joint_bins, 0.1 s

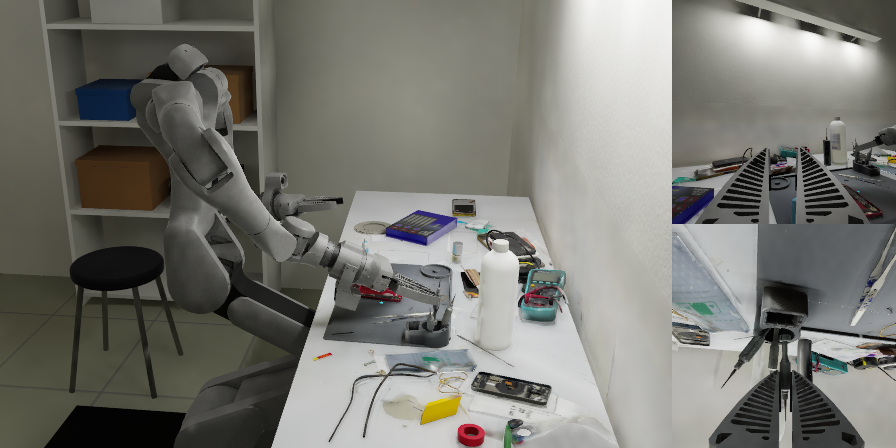R joints 16 -71 -155 -127 -106 -28 47, 584 -233 96, 90 13 -42, -16 99 -4, 13. L joints 129 71 34 -109 -3 -64 53, 325 211 159, 92 -34 19, -34 -94 0, 34. Camera 524 -1771 824, -9 93 -34, 100 10 0

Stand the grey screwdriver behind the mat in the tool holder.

126 129 129 129 128 127 128 18 128 128 128 128 128 128 128 77
